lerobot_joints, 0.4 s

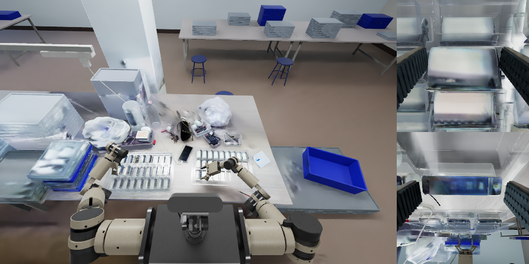R joints 148 -101 42 49 66 -66 -49, 461 -35 39, 5 70 -71, -100 5 -2, 75. L joints -130 -63 126 -83 -31 109 -116, 469 584 75, 0 21 -98, 100 2 0, 68. Camera -104 0 1184, 65 -1 -76, 0 -100 2
{"right_j1.pos": 147.8, "right_j2.pos": -101.2, "right_j3.pos": 41.8, "right_j4.pos": 48.7, "right_j5.pos": 65.9, "right_j6.pos": -65.8, "right_j7.pos": -49.1, "right_grip.pos": 99, "left_j1.pos": -130.1, "left_j2.pos": -63.0, "left_j3.pos": 125.7, "left_j4.pos": -83.1, "left_j5.pos": -31.5, "left_j6.pos": 109.1, "left_j7.pos": -116.1, "left_grip.pos": 90}

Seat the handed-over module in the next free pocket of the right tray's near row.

{"right_j1.pos": 147.7, "right_j2.pos": -101.0, "right_j3.pos": 40.6, "right_j4.pos": 60.2, "right_j5.pos": 60.4, "right_j6.pos": -68.1, "right_j7.pos": -36.5, "right_grip.pos": 100, "left_j1.pos": -134.7, "left_j2.pos": -65.1, "left_j3.pos": 126.3, "left_j4.pos": -87.6, "left_j5.pos": -33.4, "left_j6.pos": 117.3, "left_j7.pos": -119.7, "left_grip.pos": 75}
